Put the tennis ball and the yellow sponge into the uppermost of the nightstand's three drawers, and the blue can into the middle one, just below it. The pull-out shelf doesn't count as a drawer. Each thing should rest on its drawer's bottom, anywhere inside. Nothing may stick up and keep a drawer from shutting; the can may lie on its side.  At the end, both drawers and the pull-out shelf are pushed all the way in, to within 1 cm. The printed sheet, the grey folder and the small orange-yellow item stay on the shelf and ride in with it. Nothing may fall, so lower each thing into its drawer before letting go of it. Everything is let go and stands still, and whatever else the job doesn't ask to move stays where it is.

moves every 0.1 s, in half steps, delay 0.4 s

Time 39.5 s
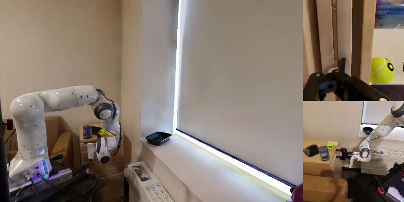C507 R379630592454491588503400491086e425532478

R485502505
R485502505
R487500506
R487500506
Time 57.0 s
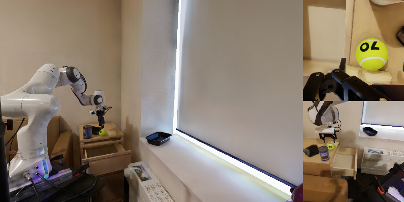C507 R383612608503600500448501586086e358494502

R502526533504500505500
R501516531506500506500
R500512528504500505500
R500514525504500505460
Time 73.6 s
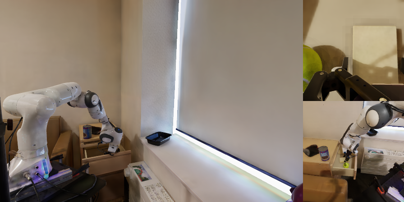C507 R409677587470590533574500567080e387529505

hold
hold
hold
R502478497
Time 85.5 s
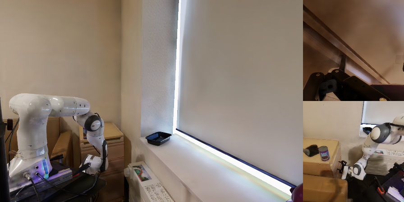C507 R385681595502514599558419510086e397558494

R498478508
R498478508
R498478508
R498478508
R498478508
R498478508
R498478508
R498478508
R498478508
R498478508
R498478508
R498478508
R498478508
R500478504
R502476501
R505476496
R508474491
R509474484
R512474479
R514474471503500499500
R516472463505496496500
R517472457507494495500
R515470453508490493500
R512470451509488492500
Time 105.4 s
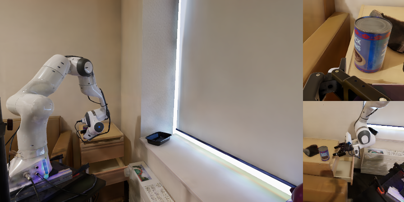C507 R363609583447535577583501556086e386477487

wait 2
R489502515
R480508530
R461520561
R447532585
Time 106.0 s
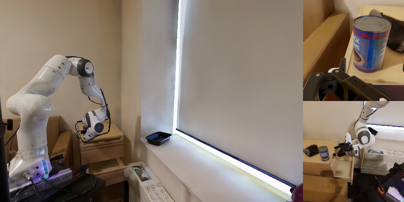C507 R364610583447535577583501556086e386478487

R438542593
R436550592
R450546575
R465540558
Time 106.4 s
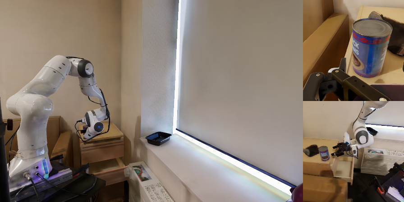C507 R361610587447534578583500556086e386480489

R484528537
R496516523
R502510513
R501504507
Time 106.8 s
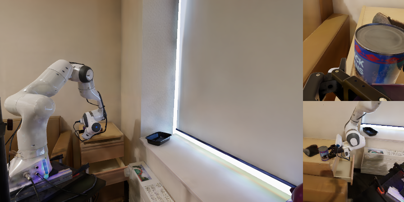C507 R352614599447534577582500557086e383487495

R499504506
R498504503
R498504503499500502460
R496504502499500502460
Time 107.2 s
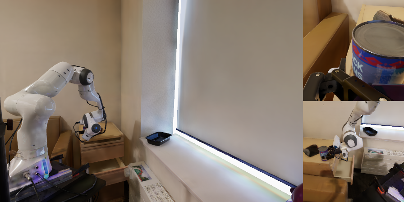C507 R351617602447534577582500557086e382490497

R496504502499500502460
R497502501500500500460
R498502499500500500460
R498502499500500500460
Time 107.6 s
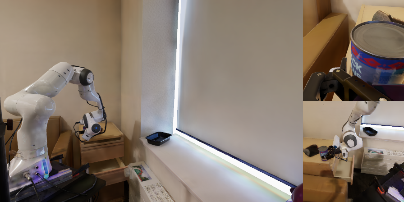C507 R351617603447534578583500556079e382490497

hold
hold
hold
hold
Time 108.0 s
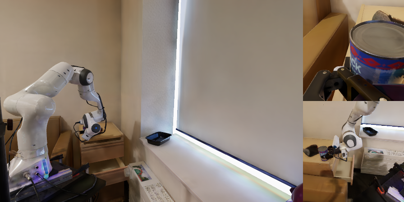C507 R351617603447534578583500556074e381490497

R502484497
R503468495501498498490
R529456477506488485490
R552444461514476471490
R588446435523460451490
R613450415531450437490
R623454402537444431490
R624458395539440430490
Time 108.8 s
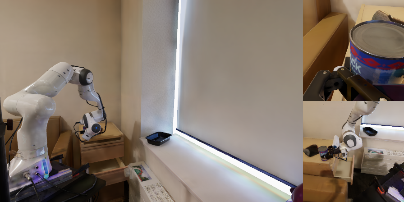C507 R352617603447535577582498558074e381490497

R615466395540438433490
R603470400540436433490
R582480416541432436490
R564492428540430438490
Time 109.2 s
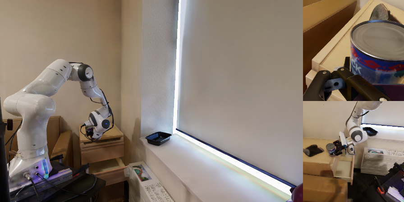C507 R369616594442544569562468572074e383485494

R542510443538426441490
R529524457538424441490
R517546475537422443490
R511570485535420442490
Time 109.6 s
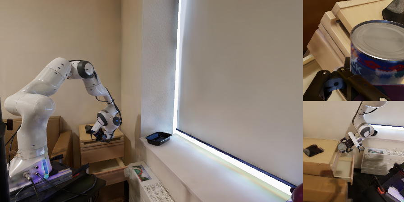C507 R387619580441555559522441577074e387483491

R503588495532420440490
R500600500532418440490
R501602503529418441490
R502600504531418442490
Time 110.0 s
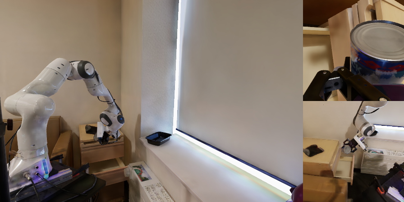C507 R392625573439564547476429566074e387485491

R506598506531418442490
R509598508531418442490
R509604508531418442490
R508610509530418443490e491578527
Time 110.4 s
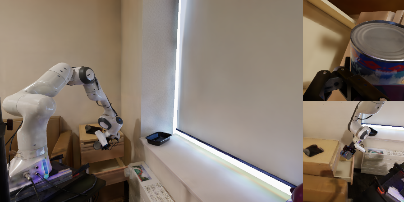C507 R390641571445576534435435540074e384493498

R505616512528428451490e502590524
R505618516524438458490
R507620520520452470490
R510618527517466478490
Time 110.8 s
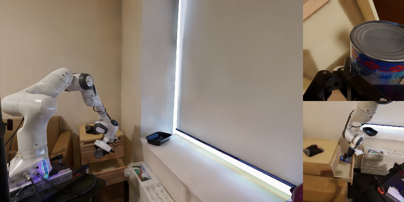C507 R391658569458587526410456502074e379503503

R509620533514478487490
R509620537512488491490
R507612541512494495490
R507606541511496497490
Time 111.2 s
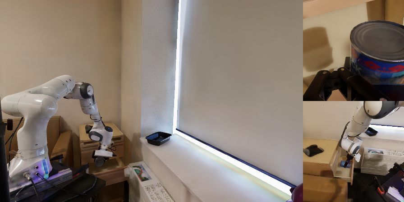C507 R389677567469593522407476472074e377517507

R505584544510496499490
R507564545510496499490
R507540545508498498490
R509524542507498499490
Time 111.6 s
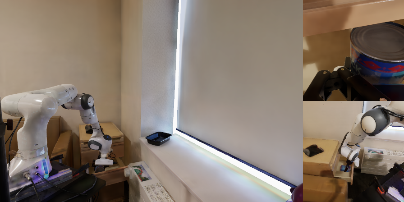C507 R389695567471593522408480466074e377535507

R509510537
R509506533
R509502524
R509502517
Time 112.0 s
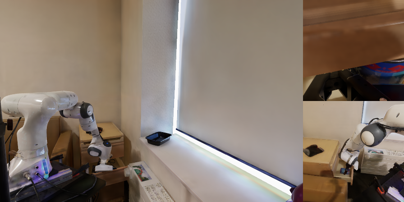C507 R388706569472593523408481465074e376548505

R509500512
R508500509
R508500509
R508500509
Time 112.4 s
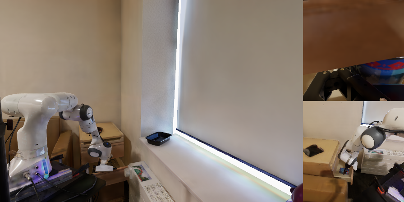C507 R388707572472593525408482465074e375551505

R507500508
R506500506
R505500503
hold
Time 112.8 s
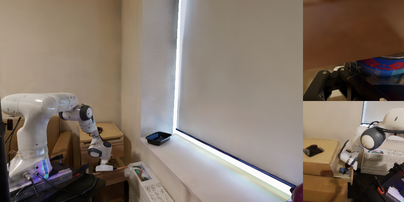C507 R388707573472593525408482465074e375551504

hold
hold
hold
hold
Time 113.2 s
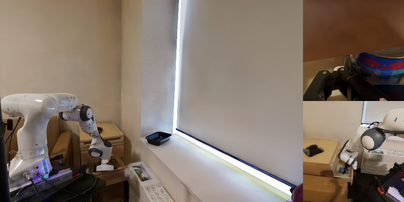C507 R389707574472593525409482464074e376552504

hold
hold
hold
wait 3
R497500498499500497514
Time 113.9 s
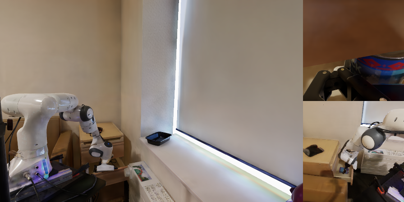C507 R389707574471592525408482464074e376552504

R497500498499500497511
R497500498499500497511
R499500497499500497507
hold
hold
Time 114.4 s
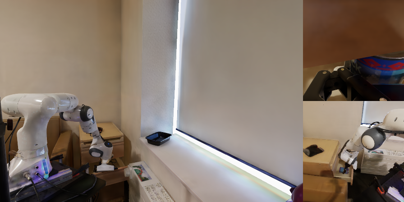C507 R389707574471592526408482464076e377552504

hold
hold
hold
hold
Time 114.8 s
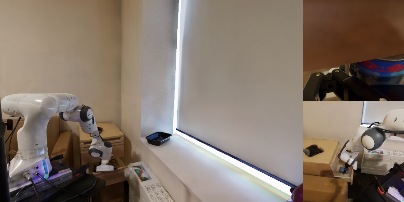C507 R389708574472593526408482465085e376552504

hold
R506482494
R510466490
R516424477
R519382467501504503500
